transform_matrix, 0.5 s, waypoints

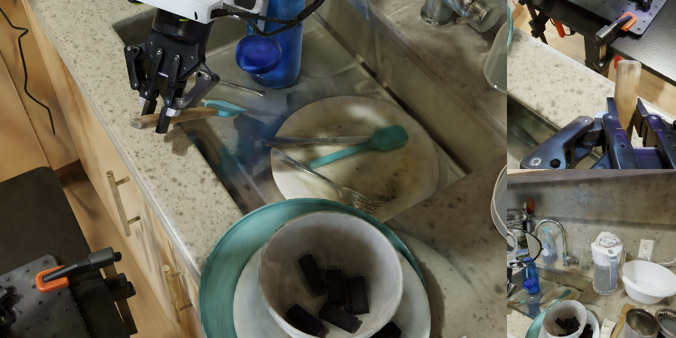R 339 188 215, -58 -39 -71, -54 84 -3, 21. Camera 178 -355 884, 29 50 -82, 87 -50 0
matrix: -0.611 -0.538 -0.580 0.339 -0.367 0.842 -0.395 0.188 0.701 -0.029 -0.712 0.215; gripper: 0.021

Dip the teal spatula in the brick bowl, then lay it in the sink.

matrix: -0.472 -0.727 -0.499 0.338 -0.462 0.686 -0.562 0.093 0.751 -0.035 -0.659 0.381; gripper: 0.000
